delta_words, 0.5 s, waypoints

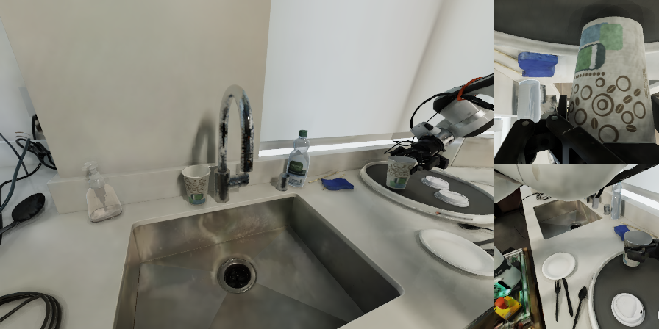R 604 287 693, -78 54 -32, 35 -4 -94, 78. Camera 395, 2 40 92, 100 -5 0

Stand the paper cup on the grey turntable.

R right 9 down 13 away 3 tipaway 2 ccw 1 open 1
